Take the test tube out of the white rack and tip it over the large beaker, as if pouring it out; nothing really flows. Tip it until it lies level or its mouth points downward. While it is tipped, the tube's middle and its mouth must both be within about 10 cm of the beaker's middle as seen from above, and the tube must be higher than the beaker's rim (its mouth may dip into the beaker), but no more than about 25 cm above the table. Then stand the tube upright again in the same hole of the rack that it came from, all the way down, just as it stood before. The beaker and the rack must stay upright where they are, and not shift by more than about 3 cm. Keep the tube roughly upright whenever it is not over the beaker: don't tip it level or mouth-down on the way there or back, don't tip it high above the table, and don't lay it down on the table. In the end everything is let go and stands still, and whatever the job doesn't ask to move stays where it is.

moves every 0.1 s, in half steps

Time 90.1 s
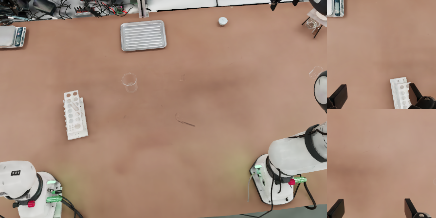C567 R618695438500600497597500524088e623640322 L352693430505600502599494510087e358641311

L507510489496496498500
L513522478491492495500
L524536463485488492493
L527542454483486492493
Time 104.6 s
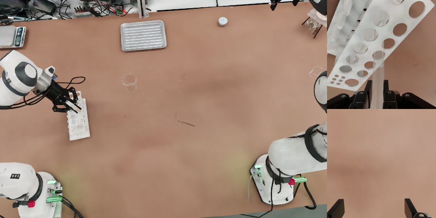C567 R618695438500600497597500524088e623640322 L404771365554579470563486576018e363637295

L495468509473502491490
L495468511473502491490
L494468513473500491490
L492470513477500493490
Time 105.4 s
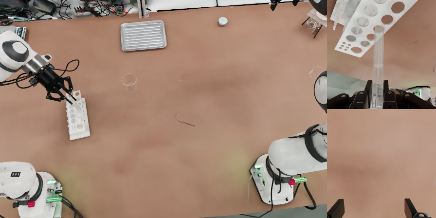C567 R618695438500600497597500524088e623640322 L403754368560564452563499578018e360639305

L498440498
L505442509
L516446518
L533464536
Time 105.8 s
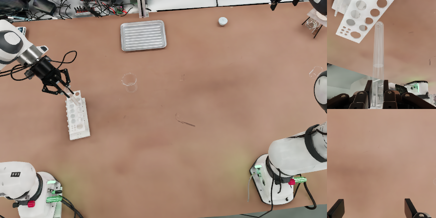C567 R618695438500600497597500524088e623640322 L405742371560564452563499578018e361638301

L544482549
L540498546
L538504546
L540502549
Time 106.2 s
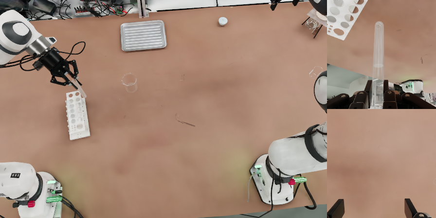C567 R618695438500600497597500524088e623640322 L414741380560564452563500578018e362640308

L549504556
L531506537
L528506535
L536502544
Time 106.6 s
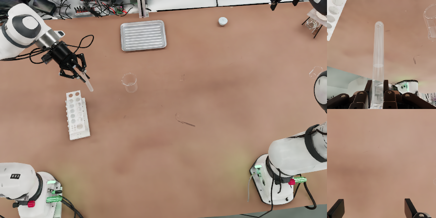C567 R618695438500600497597500524088e623640322 L421741389560564452563500578018e363643315

L551504558
L533508538
L527504537
L534500544
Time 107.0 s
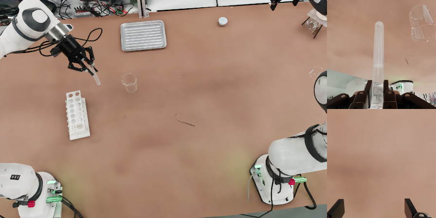C567 R618695438500600497597500524088e623640322 L428742398560564452563500578018e365648323

L551504558
L533510536
L526506535
L531500541
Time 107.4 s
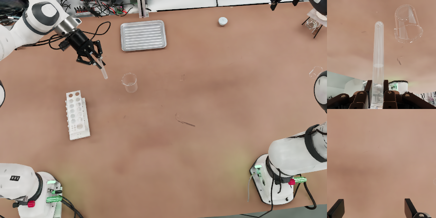C567 R618695438500600497597500524088e623640322 L436742406560564452563499578018e367653331

L542504549
L528508535
L515504526
L515498522
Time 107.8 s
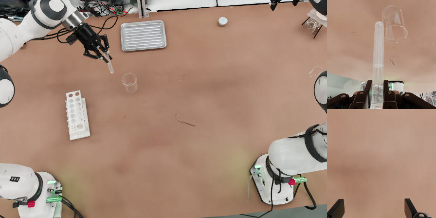C567 R618695438500600497597500524088e623640322 L442743413560564452563500578018e369659337

L521504522
L516506518
L510504515
L505500511
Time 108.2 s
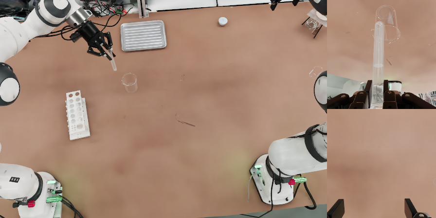C567 R618695438500600497597500524088e623640322 L445743416560564452563500578018e370662341

L507502511
L510504513
L510504513
L507504509
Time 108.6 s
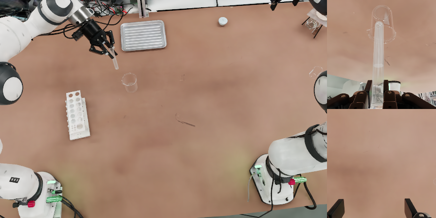C567 R618695438500600497597500524088e623640322 L447743419560564452563500578018e371664342

L503502506
hold
hold
hold
hold
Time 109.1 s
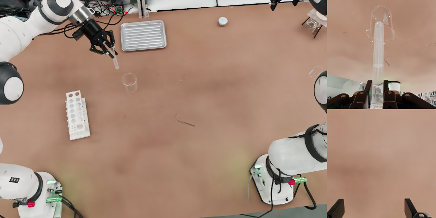C567 R618695438500600497597500524088e623640322 L447744419560564452563500578018e371665343

hold
hold
hold
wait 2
L504508498509500511490
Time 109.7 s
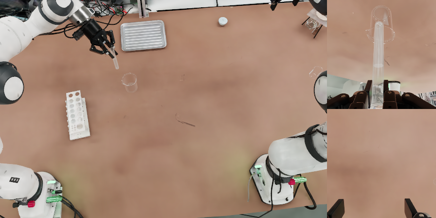C567 R618695438500600497597500524088e623640322 L447744419559565452563500578018e372664342

L505514495519500522490
L513516490524500529490
L511518489524498529490
L503526496524498529490
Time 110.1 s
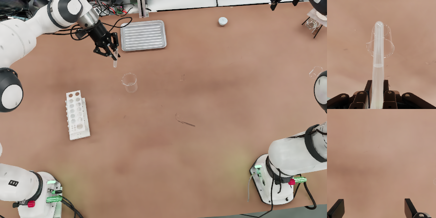C567 R618695438500600497597500524088e623640322 L449748418544582464563500578018e376658335

L503526496524500529490
L505522495526500529490
L505524495526498529490
L503526494524498529490
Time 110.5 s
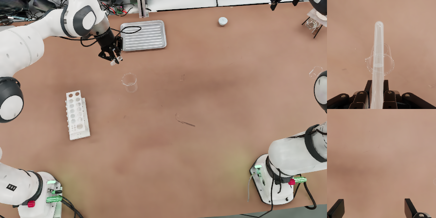C567 R618695438500600497597500524088e623640322 L451753417525595480563500578018e381654328

L503524496524500531490
L502522498526500531490
L502522496526498529490
L498522496524498529490
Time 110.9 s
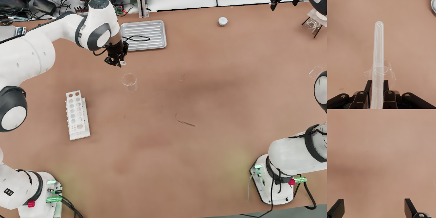C567 R618695438500600497597500524088e623640322 L452758416503600497563500578018e387652323

L498524498524500529490
L500522500526500529490
L500524500526500529490
L498522502526500529490
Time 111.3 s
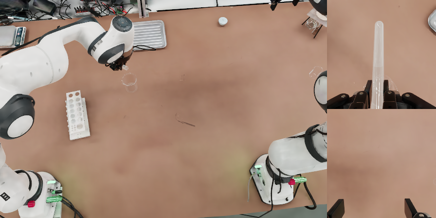C567 R618695438500600497597500524088e623640322 L452762416481597515563500578018e393653320

L498522504526500529490
L496522502524500529490
L496520502524498531490
L497518504526498531490
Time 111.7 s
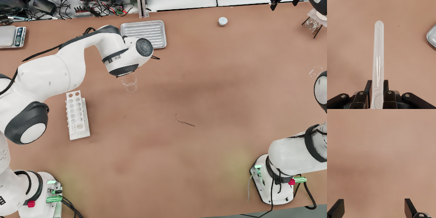C567 R618695438500600497597500524088e623640322 L452767416461586531563500578018e401657319

L498516504523500527490
L498510502514500516490
L495506507512500515490
L493506507514500516490
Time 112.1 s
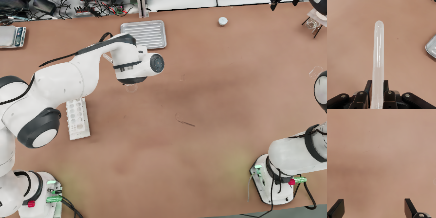C567 R618695438500600497597500524088e623640322 L451769417449576541563500578018e408661318

L498514500517500520490
L498514500517500522490
L495506507519500522490
L497504504514500514490
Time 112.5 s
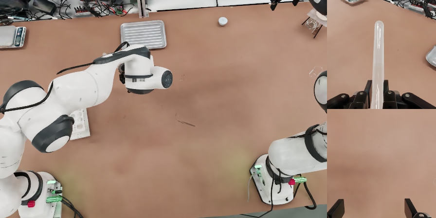C567 R618695438500600497597500524088e623640322 L451773417439562550563500578018e414667317

L500502502505500505490
L497494504
L494494503
L498500496
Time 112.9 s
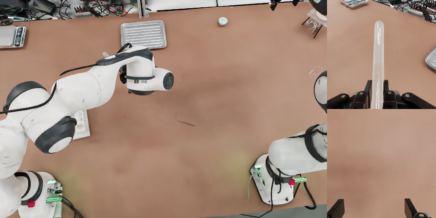C567 R618695438500600497597500524088e623640322 L451772418438560550563500578018e416668317

L500500496
hold
hold
hold
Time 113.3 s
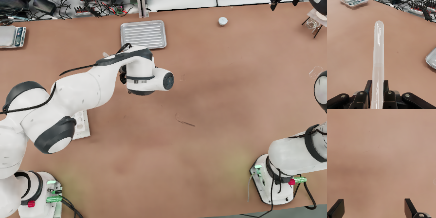C567 R618695438500600497597500524088e623640322 L451772418438561550563500578018e415667317

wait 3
L502496498491500489490
L503490496483500480490
L500480498477500473490
L500480498476500471490
